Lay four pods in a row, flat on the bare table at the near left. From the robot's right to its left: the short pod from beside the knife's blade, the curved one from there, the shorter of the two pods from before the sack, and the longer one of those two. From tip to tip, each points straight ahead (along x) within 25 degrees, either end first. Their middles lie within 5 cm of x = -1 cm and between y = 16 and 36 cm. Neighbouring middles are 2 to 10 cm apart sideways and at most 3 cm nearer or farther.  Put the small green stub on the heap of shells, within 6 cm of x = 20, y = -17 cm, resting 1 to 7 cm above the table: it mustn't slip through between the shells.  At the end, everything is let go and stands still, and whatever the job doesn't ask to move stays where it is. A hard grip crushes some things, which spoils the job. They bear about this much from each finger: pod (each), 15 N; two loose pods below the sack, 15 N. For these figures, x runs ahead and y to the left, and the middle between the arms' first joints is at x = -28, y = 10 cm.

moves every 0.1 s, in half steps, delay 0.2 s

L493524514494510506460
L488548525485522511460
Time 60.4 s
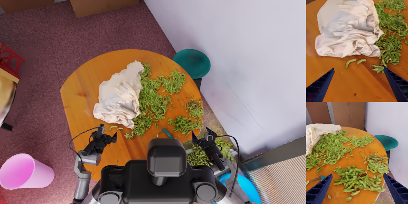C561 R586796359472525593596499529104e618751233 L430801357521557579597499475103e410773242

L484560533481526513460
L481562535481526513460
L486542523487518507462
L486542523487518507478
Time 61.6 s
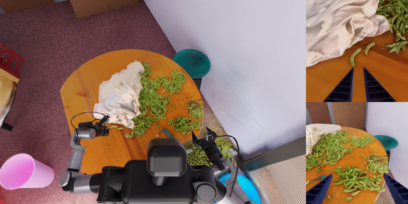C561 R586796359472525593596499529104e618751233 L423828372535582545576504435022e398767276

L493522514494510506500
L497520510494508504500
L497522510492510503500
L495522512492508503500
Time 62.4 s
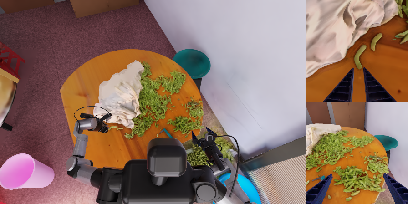C561 R586796359472525593596499529104e618751233 L419839378534589530563501423022e402766294

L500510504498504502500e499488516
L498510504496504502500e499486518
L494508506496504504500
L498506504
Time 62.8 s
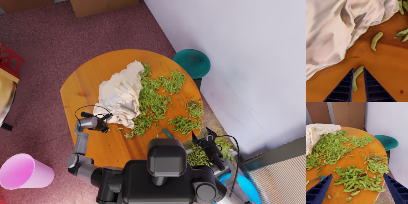C561 R586796359472525593596499529104e618751233 L419841379534590527561500421022e403765297

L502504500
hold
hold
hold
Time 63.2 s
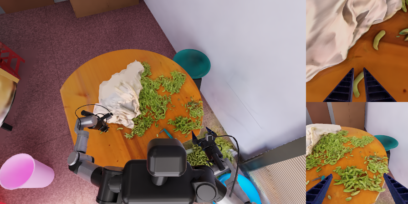C561 R586796359472525593596499529104e618751233 L419841379534591526561500421022e404764299

L475506486498500504500
L448510472496500506500
L438510469493498508500
L448522476493498508500
L455532483496500506500
L467528487498498504500
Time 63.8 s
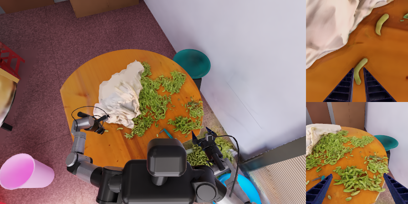C561 R586796359472525593596499529104e618751233 L409844374529593522560500420022e402763298

L490524499
L504524504
L502516504
L498508502
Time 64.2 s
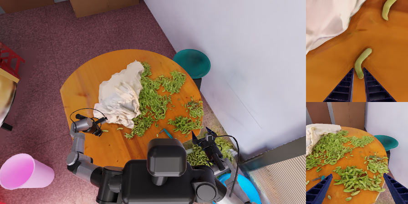C561 R586796359472525593596499529104e618751233 L406850373528594522561500421022e403763299

L496502502500500502495
L496500502500500500495
L498500502500500500491
L496500502500500500493
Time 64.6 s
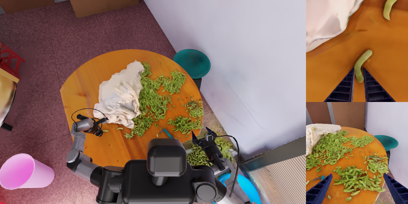C561 R586796359472525593596499529104e618751233 L406851373527594521561500421017e402761300

hold
hold
hold
hold
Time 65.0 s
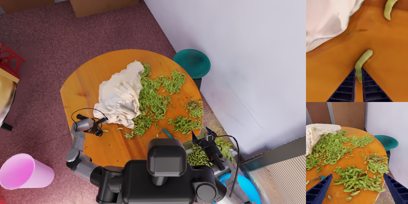C561 R586796359472525593596499529104e618751233 L406851373527594521561500421014e402760300

L500492502500500500507
L500484500
L502468500
L504460498
L504474502
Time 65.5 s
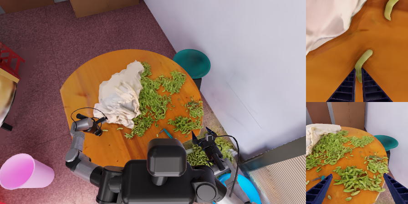C561 R586796359472525593596499529104e618751233 L405848373527594521561500421014e401759300

L504492500
hold
hold
hold
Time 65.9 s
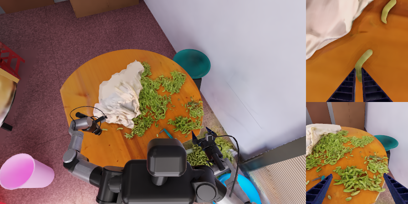C561 R586796359472525593596499529104e618751233 L406845373527594521561500421014e398757297

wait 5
L521498484500484500500
L543498467500468500500
L555500458500466500500
L555498458500466500500
L555496458502466500500
L557498458502466500500
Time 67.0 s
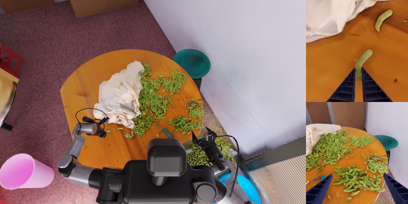C561 R586796359472525593596499529104e618751233 L415844366520594527581500441014e394756288

L557498458500464498500
L557496460500464498500
L557496460500466500500
L559498458500464498500
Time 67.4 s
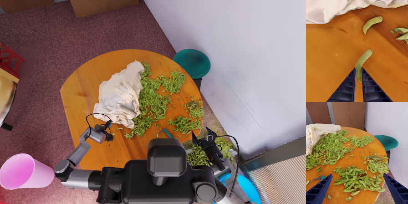C561 R586796359472525593596499529104e618751233 L425844358511594532594501467014e393756281

L557498458500464498500
L557498458500464498500
L559498458500464498500
L557502456500464500500
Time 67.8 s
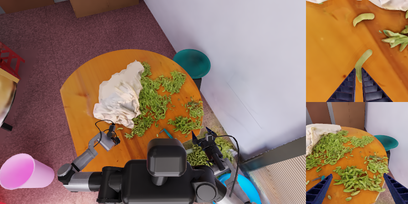C561 R586796359472525593596499529104e618751233 L435843350501594535600501495014e396763278

L536502473500480500500
L532508478498484498500
L526514480500476500500
L534516476500480498500
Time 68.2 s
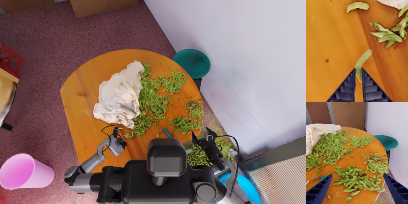C561 R586796359472525593596499529104e618751233 L443844344494594534599501516014e402772276

L523510484500488498500
L513514489498490500500
L507518492498490500500
L506518494500492500500
